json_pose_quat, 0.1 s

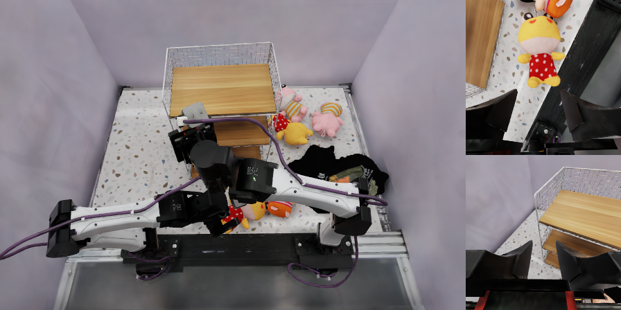R 209 125 438, 87 48 -10, 48 -88 -3, 49. L 85 53 138, 30 -52 -80, -91 -41 -7, 88. Camera -150 6 980, 47 0 -88, -1 -100 -1
{"right": {"position": [0.209, 0.125, 0.438], "rotation": [0.178, -0.722, -0.172, -0.646], "gripper": 0.049}, "left": {"position": [0.085, 0.053, 0.138], "rotation": [0.140, 0.791, -0.526, 0.281], "gripper": 0.088}}

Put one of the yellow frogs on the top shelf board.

{"right": {"position": [0.209, 0.123, 0.440], "rotation": [0.179, -0.721, -0.167, -0.648], "gripper": 0.050}, "left": {"position": [0.095, 0.023, 0.133], "rotation": [0.143, 0.790, -0.498, 0.326], "gripper": 0.089}}
